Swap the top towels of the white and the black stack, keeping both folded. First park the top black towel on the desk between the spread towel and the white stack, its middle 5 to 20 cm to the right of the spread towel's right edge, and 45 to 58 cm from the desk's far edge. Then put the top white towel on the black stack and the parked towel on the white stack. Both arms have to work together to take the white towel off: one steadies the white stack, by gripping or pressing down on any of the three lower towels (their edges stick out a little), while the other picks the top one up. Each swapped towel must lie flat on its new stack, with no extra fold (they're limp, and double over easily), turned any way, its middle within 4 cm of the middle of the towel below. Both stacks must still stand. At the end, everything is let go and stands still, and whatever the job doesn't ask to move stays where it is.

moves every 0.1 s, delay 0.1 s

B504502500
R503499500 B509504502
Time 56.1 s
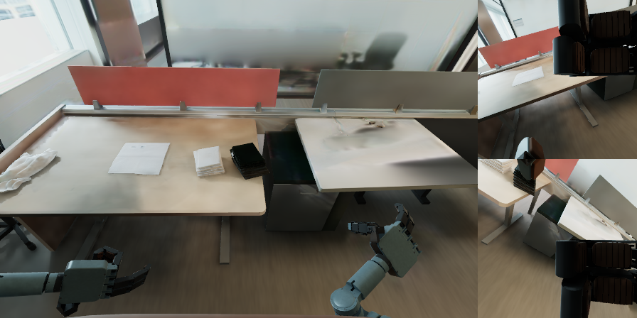C541 R604658349476571566404490476145e597627253 L400678325465544582593510535147e385631243 E500539

R503499500 B513507503
B516508504
B516509504
B516509504
B516509504
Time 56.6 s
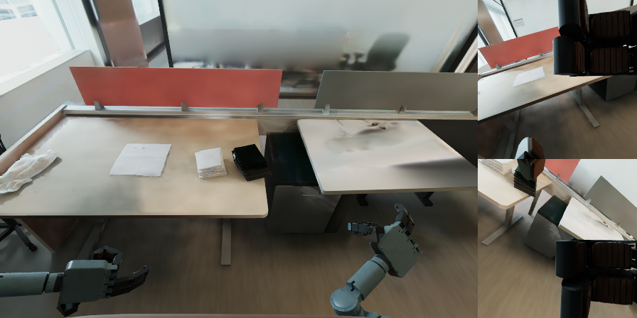C541 R604658349476571566404490476145e597627252 L400678325465544582593510535147e385631242 E500539

B516509504
B517509504
B517509505
B517509505
B516509505
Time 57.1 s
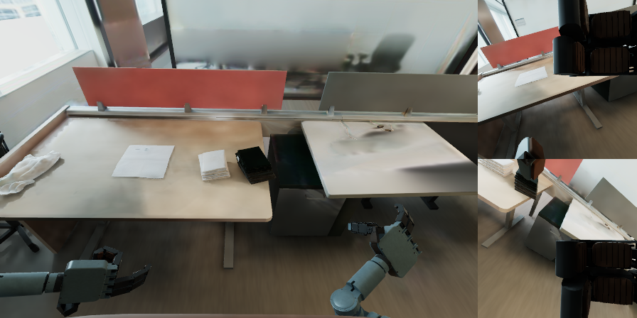C541 R604658349476571566404490476145e597627251 L400678325465544582593510535147e385631242 E500539

B516509504
B516509504
B516509504
B516509504
B516509505
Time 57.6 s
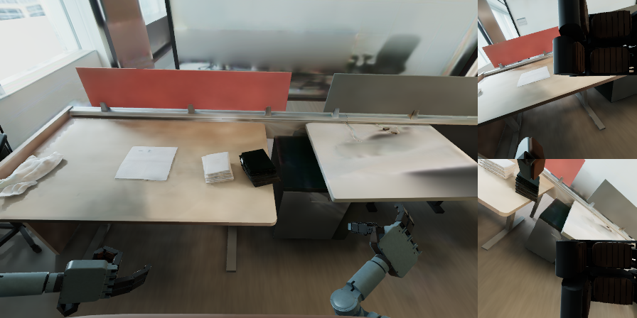C541 R604658349476571566404490476145e597627252 L400678325465544582593510535146e385631242 E500539

B517509505
B517509505
B517509505
B516509504
B516509504
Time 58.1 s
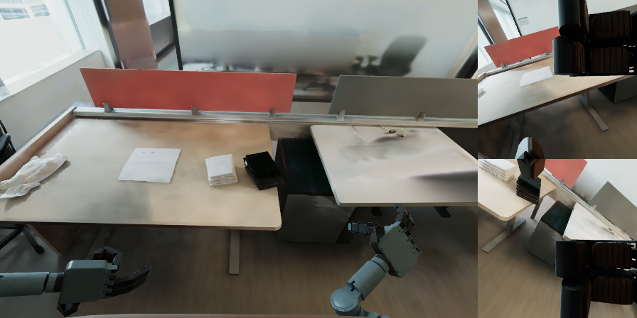C541 R604658349476571566404490476145e597627252 L400678325465544582593510535146e385631242 E500539

B516509504
B516509505
B517509505
B517509505
B517509504
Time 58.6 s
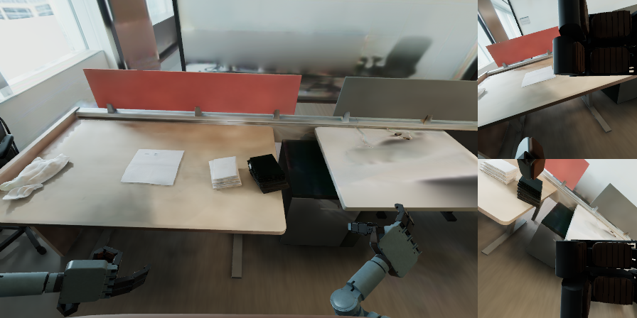C541 R604658349476571566404490476145e597627252 L400678325465544582593510535146e385631242 E500539

B516509504
B516509504
B516509505
B516509505
B517509504
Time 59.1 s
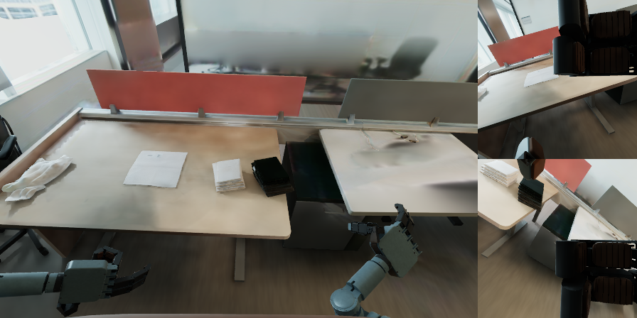C541 R604658349476571566404490476145e597627252 L400678325465544582593510535146e385631242 E500539

B516509504
B516509504
B516509504
B516508505
B517508505
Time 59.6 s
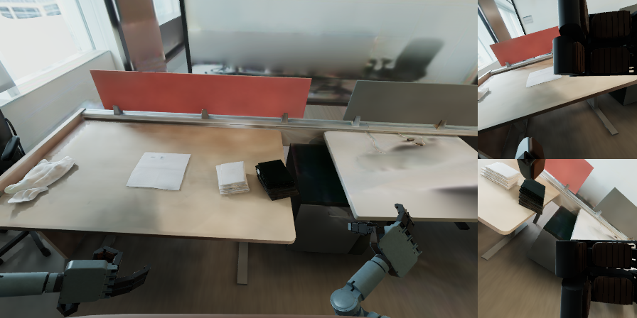C541 R604658349476571566404490476145e597627252 L400678325465544582593510535146e385631242 E500539

B517509505
B517509504
B517509504
B516509504
B516509505
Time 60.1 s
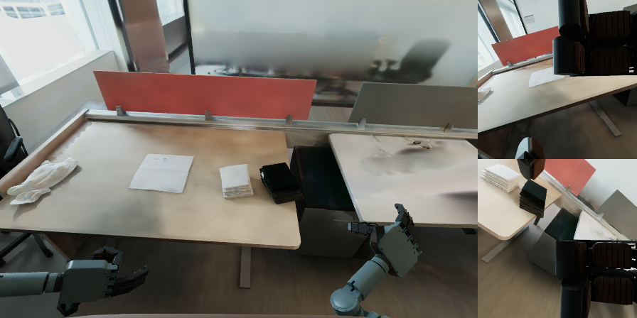C541 R604658349476571566404490476145e597627252 L400678325465544582593510535146e385631242 E500539

B516509505
B516509505
B516509505
B516509504
B517509504
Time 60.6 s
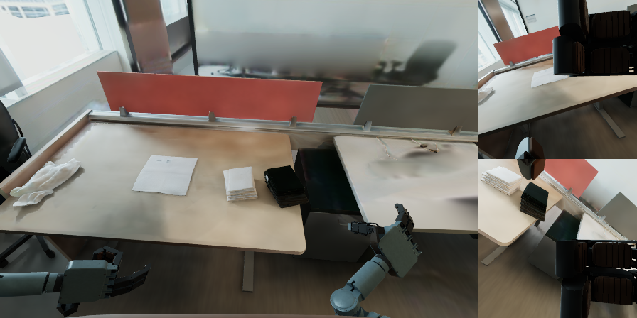C541 R604658349476571566404490476145e597627252 L400678325465544582593510535146e385631242 E500539

B517509504
B517509505
B517509505
B516509505
B516509504
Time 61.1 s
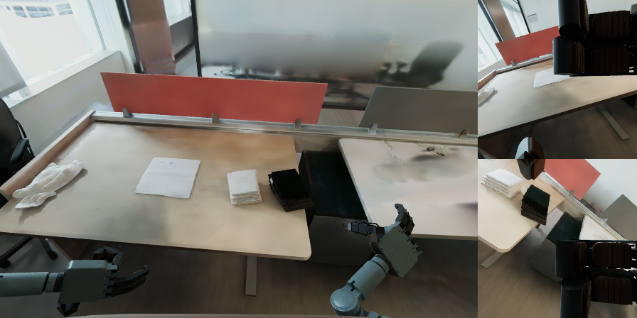C541 R604658349476571566404490476145e597627252 L400678325465544582593510535146e385631242 E500539

B516509504
B516509504
B517509504
B517509505
B517509505
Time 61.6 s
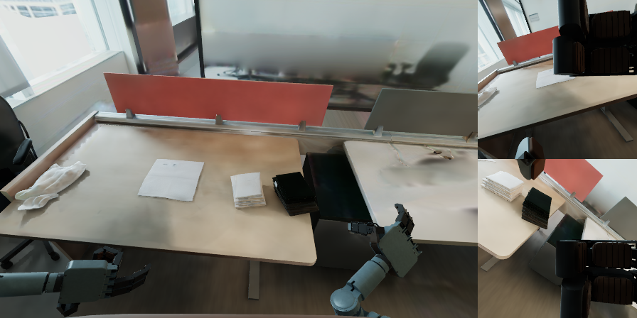C541 R604658349476571566404490476145e597627252 L400678325465544582593510535146e385631242 E500539

B517509505
B516509504
B516509504
B516509504
B516508504
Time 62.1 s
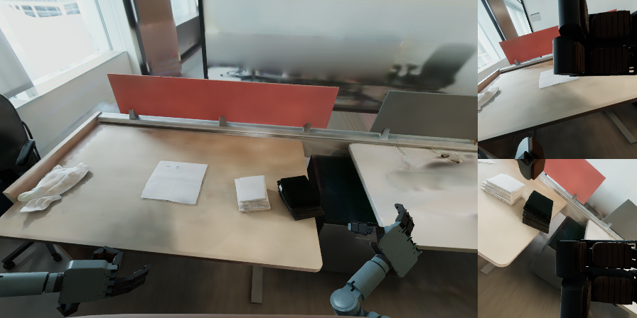C541 R604658349476571566404490476145e597627252 L400678325465544582593510535146e385631242 E500539

B516508505
B517509505
B517509505
B517509504
B517509504
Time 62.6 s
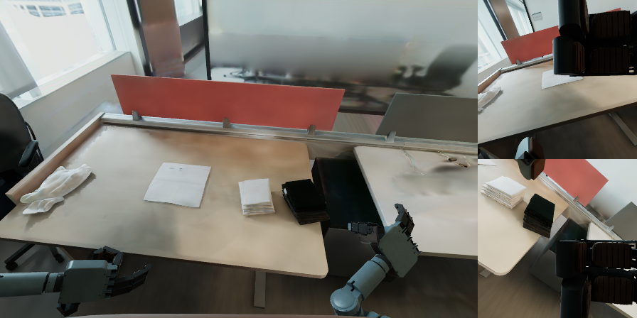C541 R604658349476571566404490476145e597627252 L400678325465544582593510535146e385631242 E500539

B516509504
B516509505
B516509505
B516509505
B517509504
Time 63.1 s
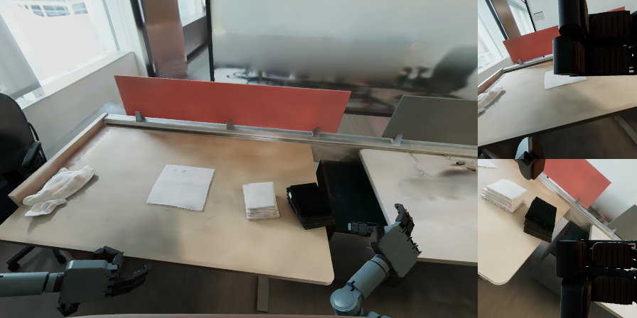C541 R604658349476571566404490476145e597627252 L400678325465544582593510535146e385631242 E500539

B517509504
B517509504
B517509505
B516509505
B516509505
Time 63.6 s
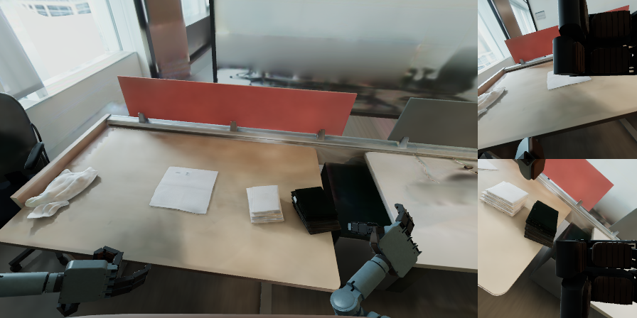C541 R604658349476571566404490476145e597627252 L400678325465544582593510535146e385631242 E500539

B516509505
B516509504
B517509504
B517509504
B517509504
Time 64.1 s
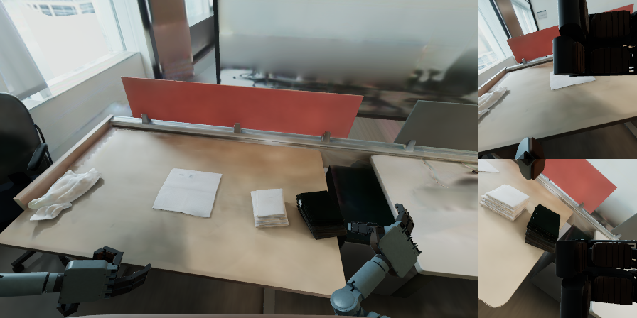C541 R604658349476571566404490476145e597627252 L400678325465544582593510535146e385631242 E500539

B517509505
B516508505
B516508505
B516509505
B516509504
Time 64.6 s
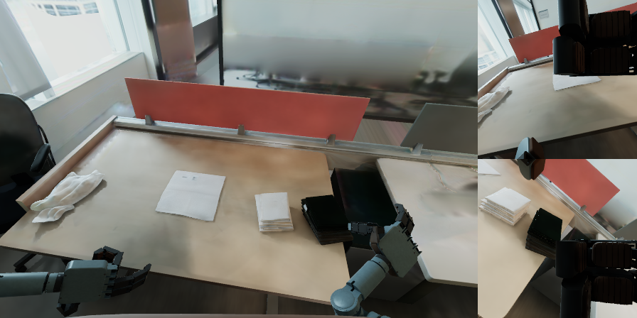C541 R604658349476571566404490476145e597627252 L400678325465544582593510535146e385631242 E500539

B517509504
B517509504
B517509505
B517509505
B516509505
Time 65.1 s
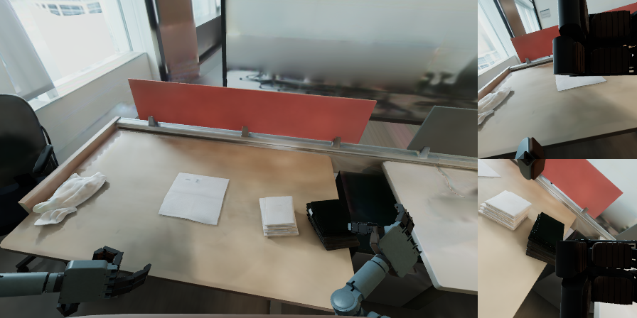C541 R604658349476571566404490476145e597627252 L400678325465544582593510535146e385631242 E500539

B516509504
B516509504
B516509504
B517509504
B517509505
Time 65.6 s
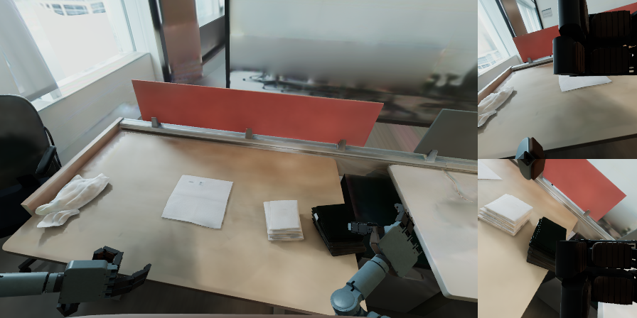C541 R604658349476571566404490476145e597627252 L400678325465544582593510535146e385631242 E500539

B517509505
B517509505
B517508504
B516508504
B516508504
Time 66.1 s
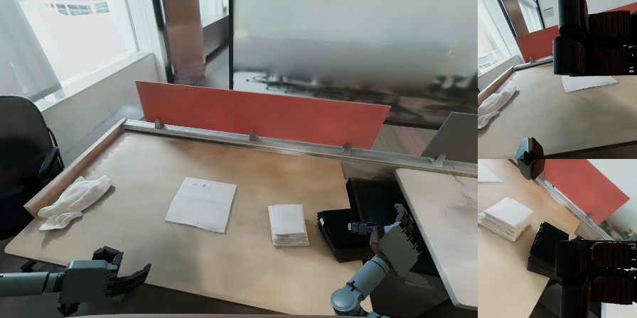C541 R604658349476571566404490476145e597627252 L400678325465544582593510535146e385631242 E500539

B516509505
B516509505
B517509505
B517509505
B517509504
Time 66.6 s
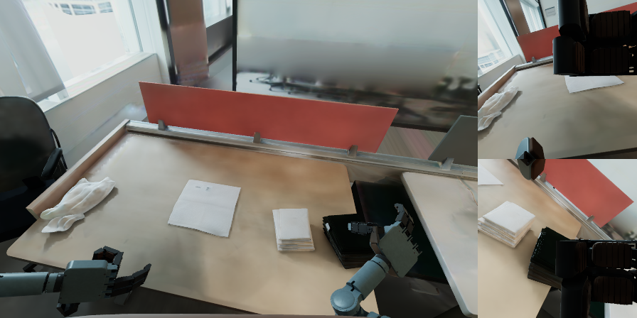C541 R604658349476571566404490476145e597627252 L400678325465544582593510535146e385631242 E500539

B517509504
B517509504
B516509505
B516509505
B516509505
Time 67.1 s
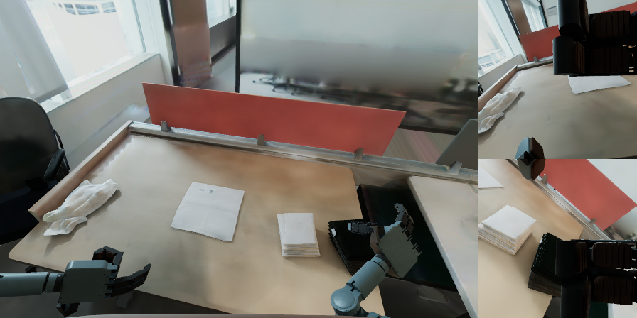C541 R604658349476571566404490476145e597627252 L400678325465544582593510535146e385631242 E500539

B517509504
B517509504
B517509504
B512506503
B508504502
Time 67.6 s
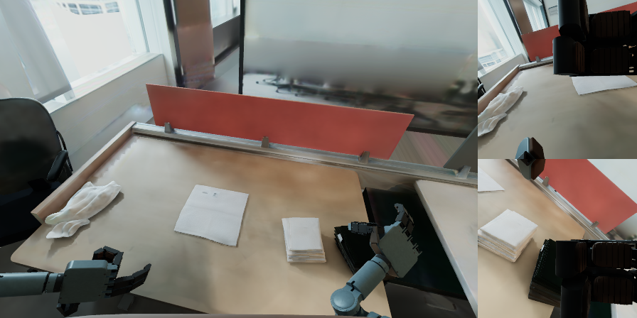C541 R604658349476571566404490476145e597627251 L400678325465544582593510535146e385631242 E500539

hold
hold
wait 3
B505500500
B510500500
B515500500
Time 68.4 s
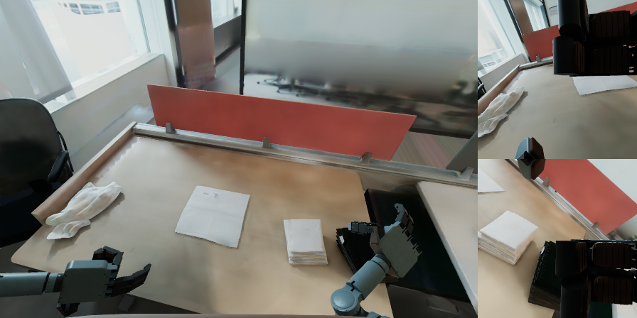C541 R604658349476571566404490476145e597627252 L400678325465544582593510535146e385631243 E500539

B518500500
B519499500
B519499500
B518499500
B518499501
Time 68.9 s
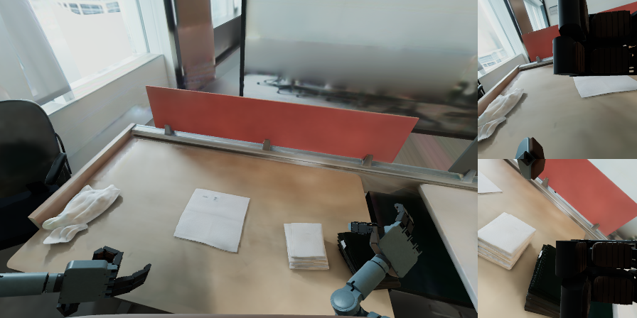C541 R604658349476571566404490476145e597627252 L400678325465544582593510535146e385631242 E500539

B518500500
B518500500
B518500500
B518499500
B518499500
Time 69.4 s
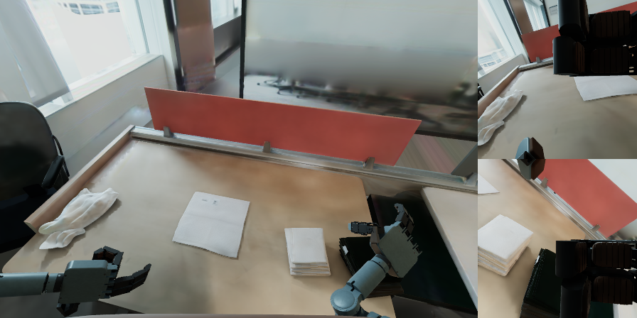C541 R604658349476571566404490476145e597627252 L400678325465544582593510535146e385631242 E500539

B519499500
B519499500
B519500500
B518500500
B518500500
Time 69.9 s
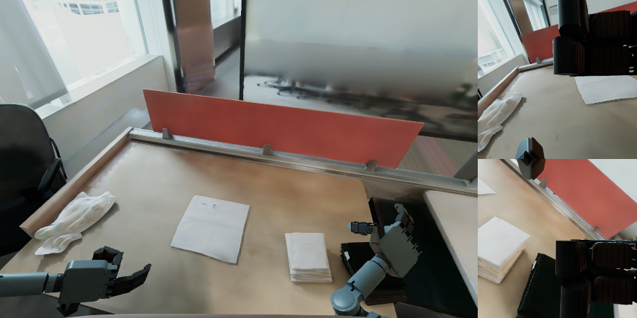C541 R604658349476571566404490476145e597627252 L400678325465544582593510535146e385631242 E500539

B518499500
B518499500
B518499500
B518499500
B519500500
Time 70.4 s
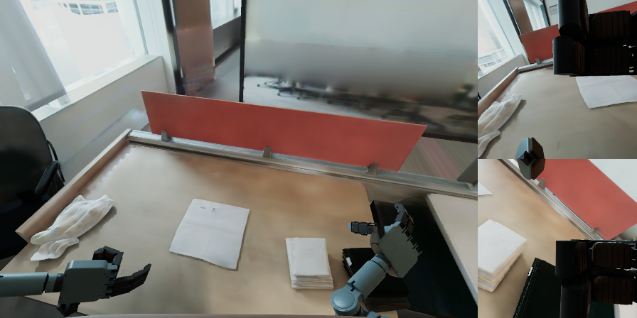C541 R604658349476571566404490476145e597627252 L400678325465544582593510535146e385631242 E500539

B519500500
B519500500
B519499500
B518499500
B518499500
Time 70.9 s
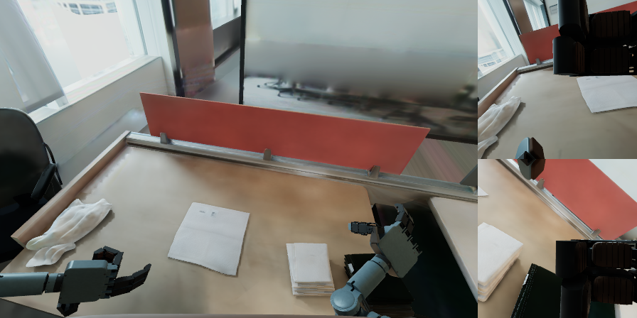C541 R604658349476571566404490476145e597627252 L400678325465544582593510535146e385631242 E500539

B518500500
B518500500
B513500500
B509500500
hold
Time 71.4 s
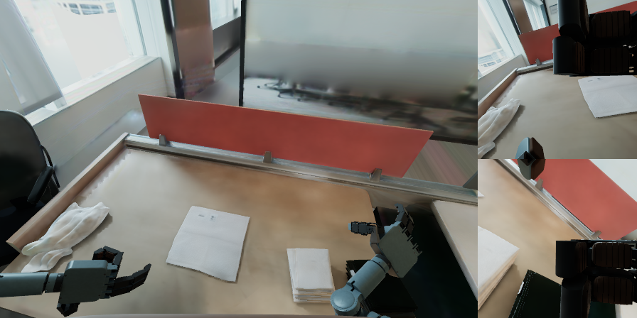C541 R604658349476571566404490476145e598627251 L400678325465544582593510535146e385632242 E500539

hold
hold
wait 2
R501495500494493498491 L510494500496498498500
R503491500488486496491 L519488499492495496500
R506489500488484496491 L529482500490493494496
